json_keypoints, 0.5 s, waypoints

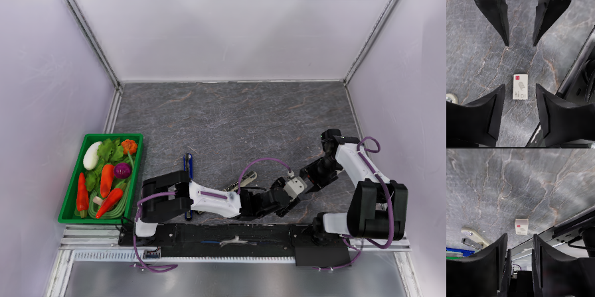R 168 -268 74, -6 12 -99, -84 -54 -2, 39. L 122 -191 82, 46 -73 -51, -84 -54 1, 46. Camera -161 14 954, 48 2 -87, 1 -100 -2
{"right": {"points": [175.0, -282.2, 193.1, 193.1, -252.1, 74.6, 143.1, -283.8, 73.7]}, "left": {"points": [66.2, -104.3, 143.3, 94.1, -209.2, 82.4, 149.3, -173.8, 82.0]}}

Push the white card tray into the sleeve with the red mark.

{"done": true}
